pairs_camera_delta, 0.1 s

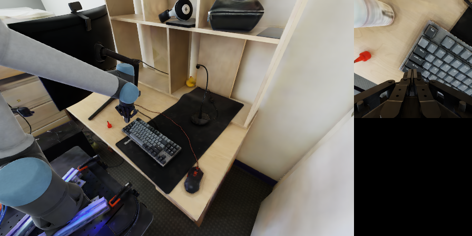R -282 9 816, -17 81 56, 97 23 -5, 1. Camera 630, 0 -75 -66

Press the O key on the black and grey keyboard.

position x=+107 y=+45 z=-41 rotation rx=-5.9 ry=+10.7 rz=+20.0 grip=-1
